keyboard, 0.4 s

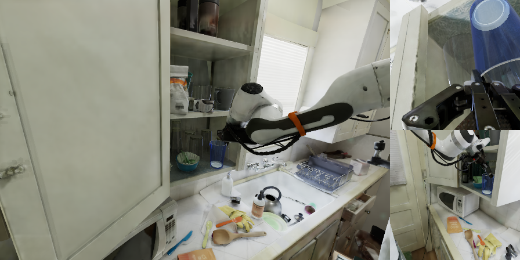R 173 262 747, -5 79 60, -100 -8 2, 6. Camera 943, 1 26 97, 100 -5 0

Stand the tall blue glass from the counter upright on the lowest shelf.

> d11 r1 s2 e2 l1 x5
